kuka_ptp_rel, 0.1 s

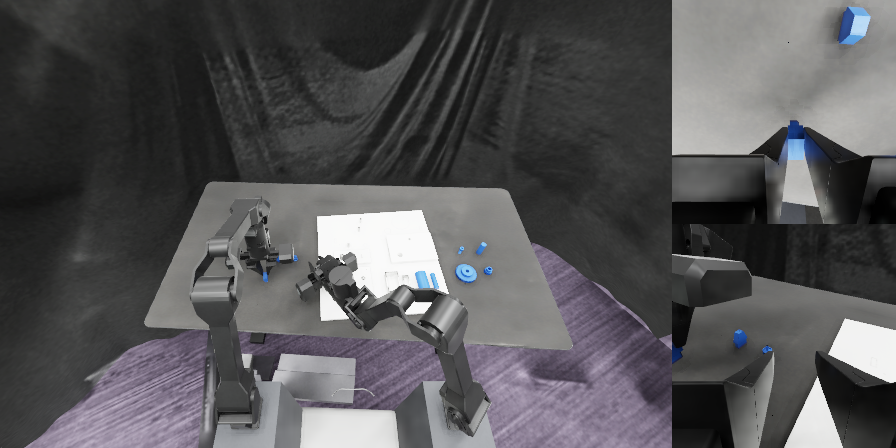R joints 47 117 47 55 13 3, 375 98 76, 81 54 -25, 56 -83 1, 31. L joints 0 120 94 -73 -1 -7, 357 254 50, -17 1 -99, 13 -99 -4, 9. Camera -90 22 844, 62 2 -78, 0 -100 -2

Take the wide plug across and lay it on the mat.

L: PTP_REL {A1 0.96, A2 -0.16, A3 -0.90, A4 0.27, A5 0.38, A6 2.14}
L: GRIP(3.7)
